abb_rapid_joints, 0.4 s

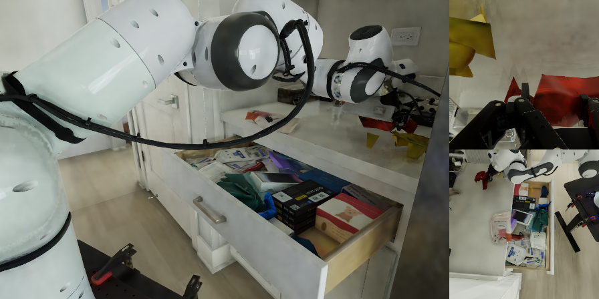R joints -24 58 -5 -56 5 153 -4, 831 -426 56, 56 -29 -78, 46 89 0, 48. Camera -122 -368 316, 81 45 -38, 48 -88 -3
MoveAbsJ [-24.2,57.5,-5.0,-56.2,5.3,153.4,-3.8], vmax, fine, tool0;
g_MoveTo 48.0;

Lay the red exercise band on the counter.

MoveAbsJ [-24.6,58.0,-4.2,-55.7,5.6,154.1,-4.6], vmax, fine, tool0;
g_MoveTo 75.4;
